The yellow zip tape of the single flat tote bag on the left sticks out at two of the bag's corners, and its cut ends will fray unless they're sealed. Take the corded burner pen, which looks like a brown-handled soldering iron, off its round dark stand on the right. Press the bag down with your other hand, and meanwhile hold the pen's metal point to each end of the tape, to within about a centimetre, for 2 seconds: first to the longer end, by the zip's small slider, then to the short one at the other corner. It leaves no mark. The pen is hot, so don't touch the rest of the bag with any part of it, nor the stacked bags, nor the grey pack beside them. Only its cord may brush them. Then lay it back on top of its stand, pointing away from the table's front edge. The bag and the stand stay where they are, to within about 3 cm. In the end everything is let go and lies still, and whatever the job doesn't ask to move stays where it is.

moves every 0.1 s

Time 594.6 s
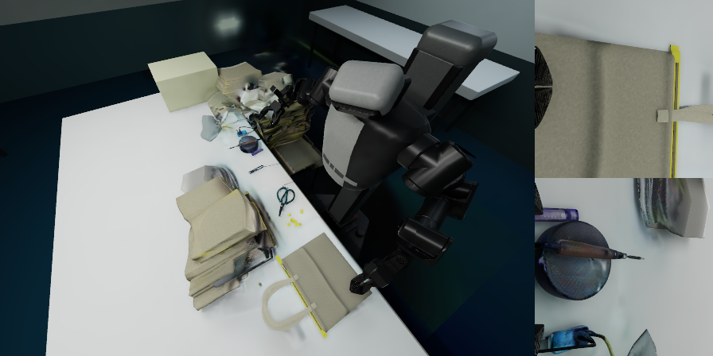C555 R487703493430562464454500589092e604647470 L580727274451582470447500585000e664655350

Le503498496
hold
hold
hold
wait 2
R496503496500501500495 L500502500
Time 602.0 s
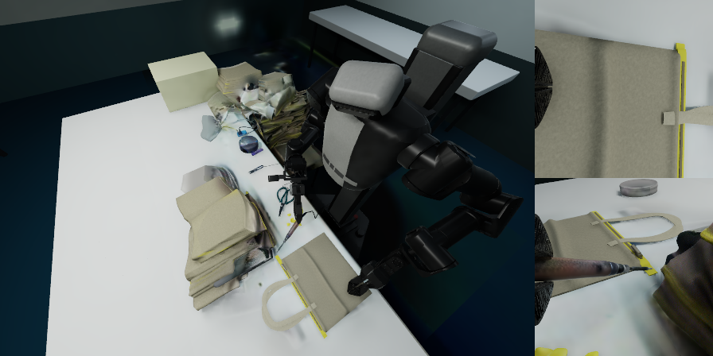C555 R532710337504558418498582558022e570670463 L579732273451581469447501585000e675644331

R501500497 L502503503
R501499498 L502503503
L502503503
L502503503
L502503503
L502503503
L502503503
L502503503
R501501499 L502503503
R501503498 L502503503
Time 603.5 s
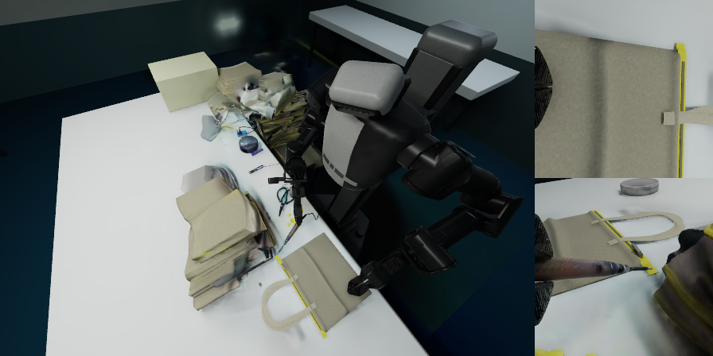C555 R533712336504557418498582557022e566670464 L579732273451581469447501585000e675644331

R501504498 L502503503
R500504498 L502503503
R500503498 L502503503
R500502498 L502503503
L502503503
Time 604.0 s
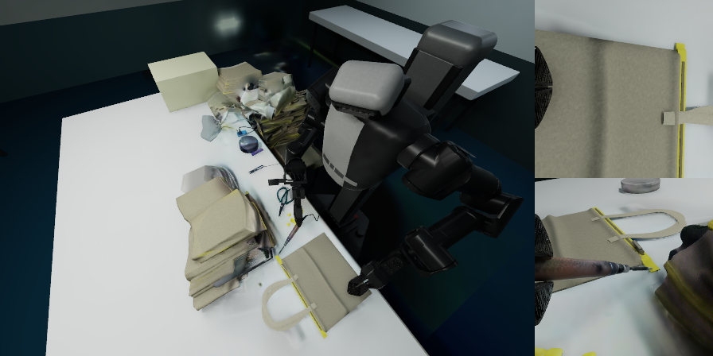C555 R533714335504557418497582557022e566671464 L579732273451581469447501585000e675644331

Re496500502 L502503503
Re496500502 L502503503
L502503503
L502503503
L502503503
L502503503
L502503503
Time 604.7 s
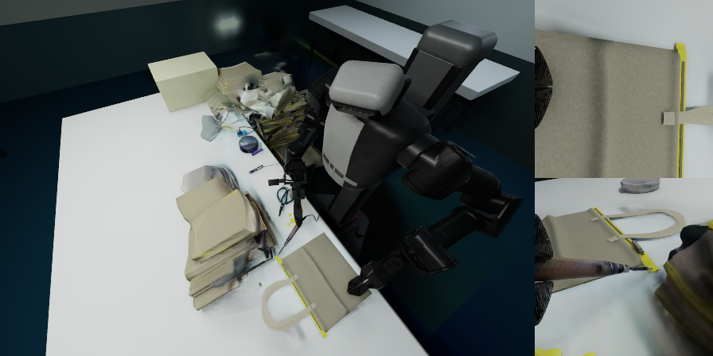C555 R533714335504557418497582557022e565671464 L579732273451581469447501585000e675644331

L502503503
L502503503
L502503503
L502503503
L502503503
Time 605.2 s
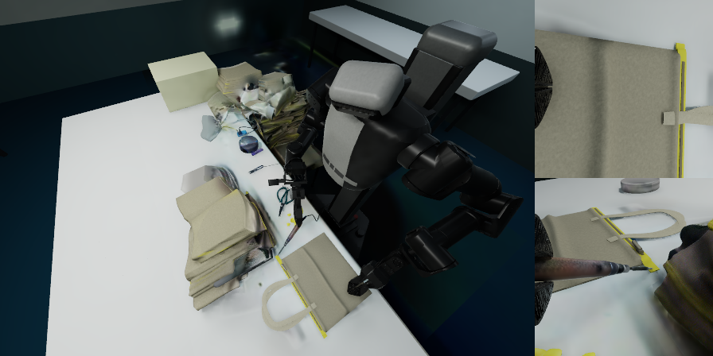C555 R533714335504557418497582557022e565671464 L579732273451581469447501585000e675644331

L502503503
L502503503
L502503503
L502503503
L502503503
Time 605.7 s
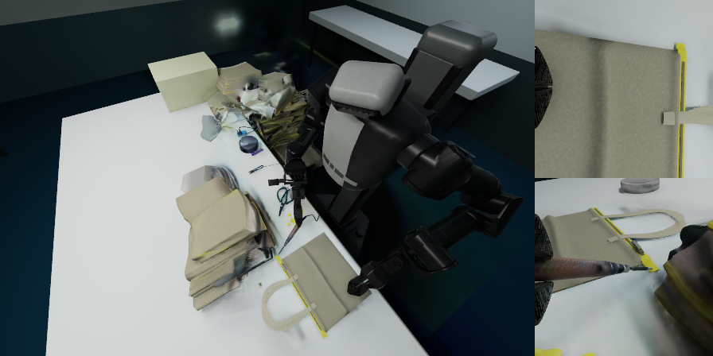C555 R533714335504557418497582557022e565671464 L579732273451581469447501585000e675644331

L502503503
L502503503
L502503503
L502503503
L502503503
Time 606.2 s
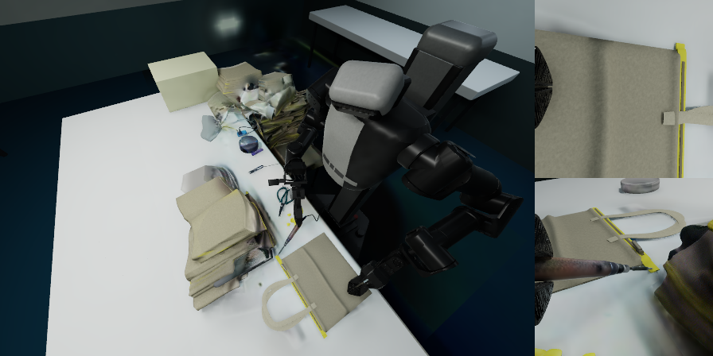C555 R533714335504557418497582557022e565671464 L579732273451581469447501585000e675644331

L502503503
L502503503
L502503503
R502497499 L502503503
R503494499 L502503503
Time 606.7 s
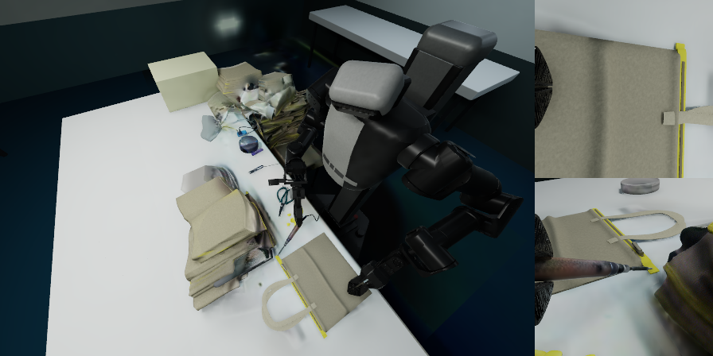C555 R533713335504557418497582557022e565671464 L579732273451581469447501585000e675644331

R507487496499499498490 L502503503
R511482493499499496490 L502503503
R515480482498498495490 L502503503
R519480472497497494490 L502503503
R522486459496496492490e489512471 L502503503
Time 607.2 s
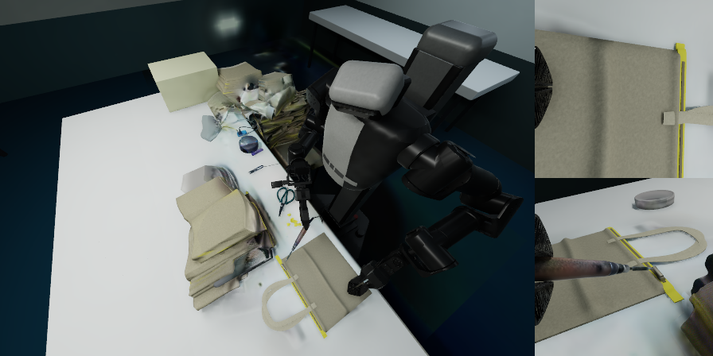C555 R540704326512554417503584554022e565673457 L579732273451581469447501585000e675644331

R524492451495496490490e484513465 L502503503
R526496446495495489490 L502503503
R527496444495495489490 L502503503
R526497443496496489490 L502503503
R526496443496496489490e478504456 L502503503
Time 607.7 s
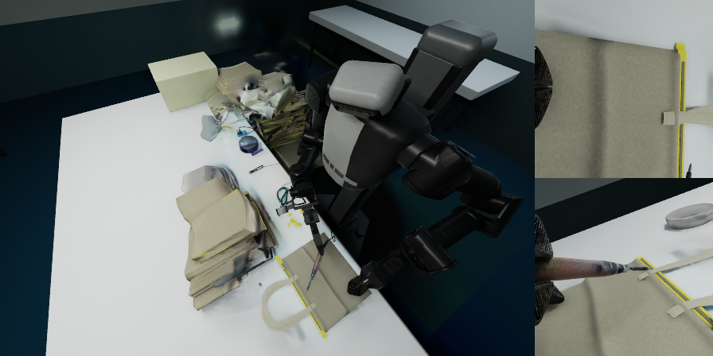C555 R552702299527542414516586548022e559678436 L579732273451581469447501585000e675644331

R524498445495496490490e472501459 L502503503
R523502450496495493490 L502503503
R519506455498496494490 L502503503
R513506459499497496490 L502503503
R507511468e460490473 L502503503
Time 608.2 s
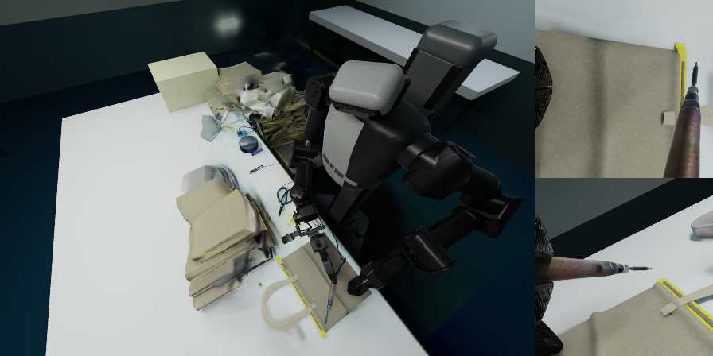C555 R561703275536534413525586544022e546677418 L579732273451581469447501585000e675644331

R506511474 L502503503
R505510484 L502503503
R503507490 L502503503
R503501495 L502503503
R502500498 L502503503
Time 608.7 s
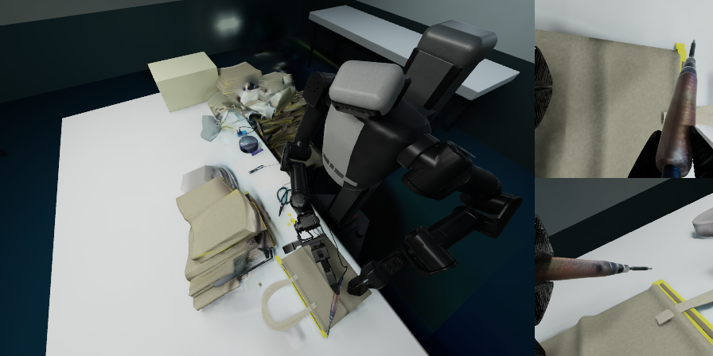C555 R562707269537535414523586545022e536673411 L579732273451581469447501585000e675644331

L502503503
L502503503
L502503503
L502503503
L502503503
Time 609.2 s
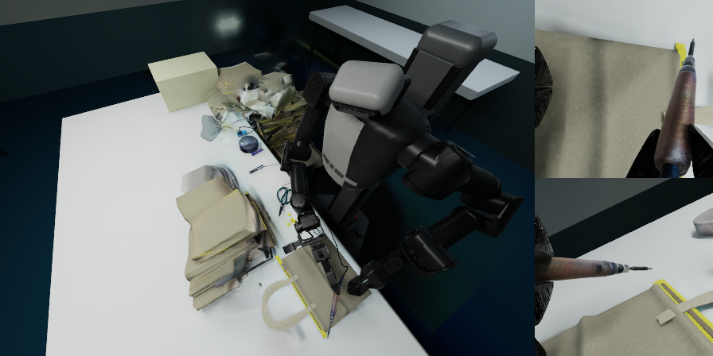C555 R562707269537535414523586545022e536673411 L579732273451581469447501585000e675644331

L502503503
L502503503
L502503503
R500501500 L502503503
R500503501 L502503503
R500504501 L502503503
R500504502e487496501 L502503503
R500505502e485496501 L502503503
R500506503 L502503503
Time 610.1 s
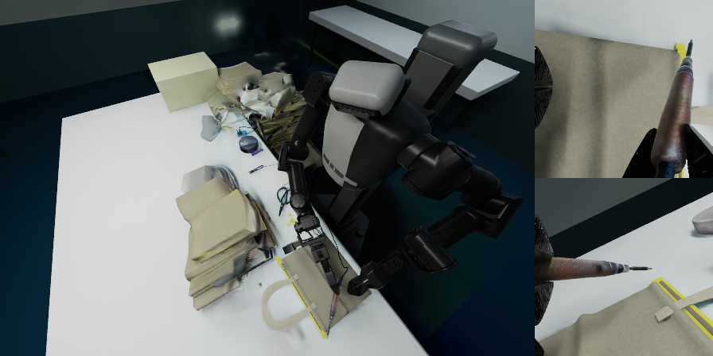C555 R562708269537534413524587544022e533672411 L579732273451581469447501585000e675644331

R500506502 L502503503
R499507503 L502503503
R499505502e489496501 L502503503
R500505502e487496500 L502503503
R500506503 L502503503
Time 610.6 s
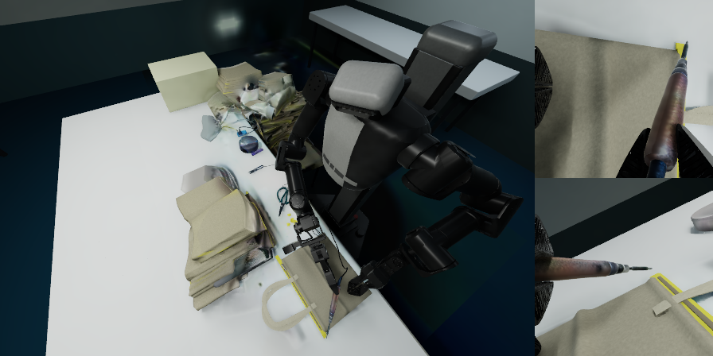C555 R562709270537534413524587544022e530671411 L579732273451581469447501585000e675644331

R500505503 L502503503
R499504502 L502503503
R499502501 L502503503
R500502501 L502503503
R500502501 L502503503
R500502501 L502503503
R500501501 L502503503
L502503503
L502503503
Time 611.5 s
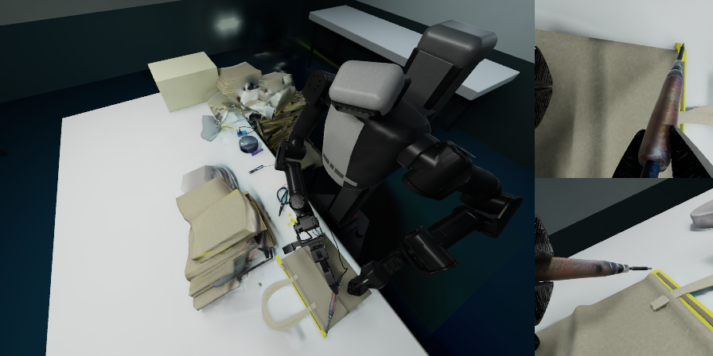C555 R562711270537534414523586544022e530671411 L579732273451581469447500585000e675644331

L502503503
L502503503
L502503503
L502503503
L502503503
L502503503
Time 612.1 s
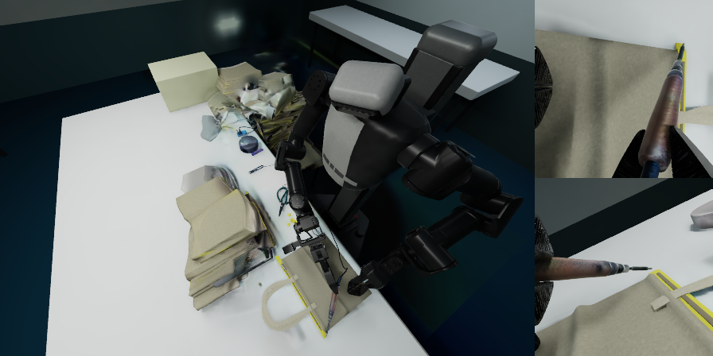C555 R562711270537534414523586544022e530671411 L579732273451581469447500585000e675644331

L502503503
L502503503
L502503503
L502503503
L502503503
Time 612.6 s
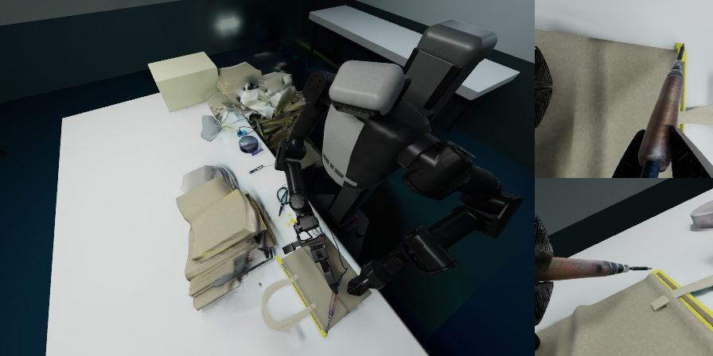C555 R562711270537534414523586544022e530671411 L579732273451581469447500585000e675644331

L502503503
L502503503
L502503503
L502503503
L502503503
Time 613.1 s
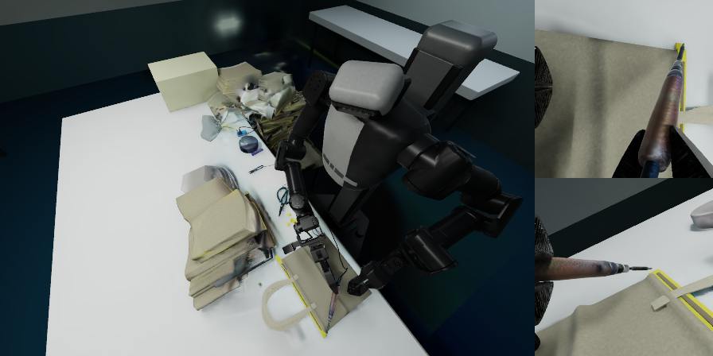C555 R562711270537534414523586544022e530671411 L579732273451581469447500585000e675644331

L502503503
L502503503
L502503503
L502503503
R500497503 L502503503
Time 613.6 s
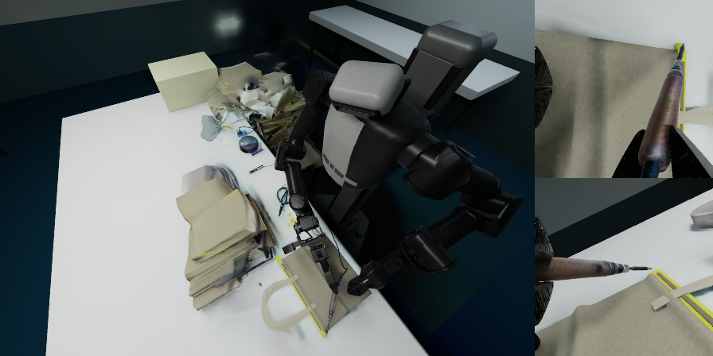C555 R562710270537535414523586545022e529671412 L579732273451581469447500585000e675644331

R500494505 L502503503
R499487511 L502503503
R497481516 L502503503
R495477528500502502490 L503501503
R493477537501502503490e488501541 L503498503
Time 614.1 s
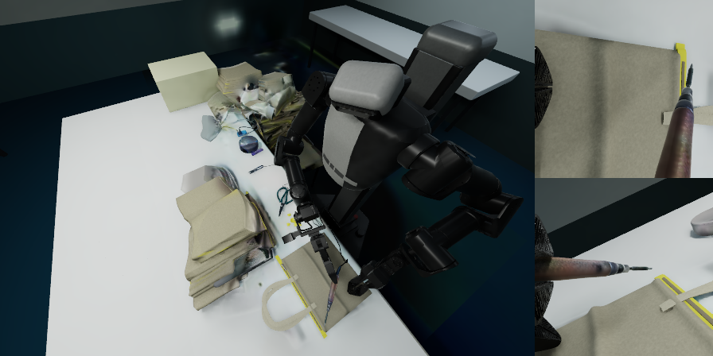C555 R560703280535536414522586545022e528672423 L579732273451581469447500585000e676644331

R493480547501502504490e488499549 L503492503
R491484553502502507490 L503485502
R491488559503502508490 L501478500499499501514
R489489561503503508490 L501476499499499501509
R488491562503504508490e505487561 L502478501500500501525
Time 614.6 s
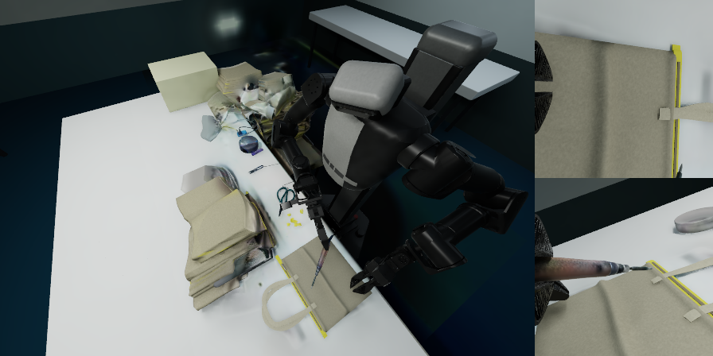C555 R555697308525545414513586549022e524668450 L581725275452582470447500585010e678640333

R489491561503503508490e508482561 L503479500499500500519
R488491562503503508490 L504481502499500500536
R486491562503504508490 L503481502499499501527e509482498
R486492562504504508490 L504482503500499501540e509480497
R486492562504503509490 L504483503500500500529
